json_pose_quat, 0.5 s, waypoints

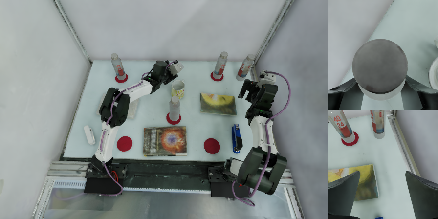R 370 -422 208, 91 -24 -34, -25 -97 0, 87. L 566 17 122, 83 -37 -43, -56 -59 -58, 57. Camera -175 -24 950, 50 5 -86, 4 -100 -3
{"right": {"position": [0.370, -0.422, 0.208], "rotation": [0.073, 0.811, -0.105, 0.571], "gripper": 0.087}, "left": {"position": [0.566, 0.017, 0.122], "rotation": [0.074, -0.717, 0.448, -0.529], "gripper": 0.057}}

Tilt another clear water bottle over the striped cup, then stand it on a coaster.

{"left": {"position": [0.555, -0.002, 0.162], "rotation": [0.125, -0.647, 0.504, -0.559], "gripper": 0.030}}
